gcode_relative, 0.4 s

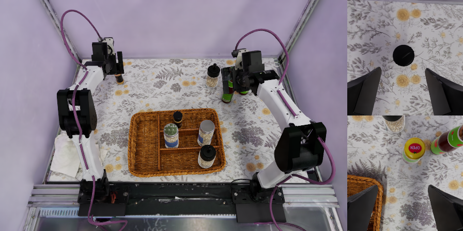R 404 -235 193, 66 13 -74, 19 -98 -1, 85. L 567 316 134, 77 2 -64, 3 -100 1, 73. Camera -183 2 953, 51 2 -86, 0 -100 -2

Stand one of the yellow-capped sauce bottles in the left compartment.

T1 G91 G1 X1.6 Y-1.2 Z-14.7 A-0.2 B0.9 C-0.5 S85.2
T2 G91 G1 X0.0 Y0.0 Z0.0 A0.0 B0.0 C0.0 S72.9
